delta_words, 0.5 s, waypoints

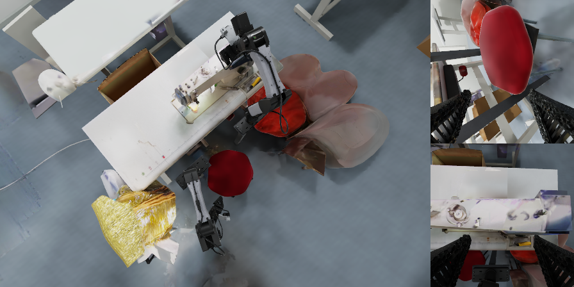R 76 858 580, -30 88 36, 75 -1 67, 94. L 34 1379 -149, 32 56 76, -23 83 -51, 93. Camera 1175, 1 99 17, 100 -1 0

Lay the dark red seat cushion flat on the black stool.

R right 0 open 1 L right 1 down 1 near 3 tipnear 1 open 1
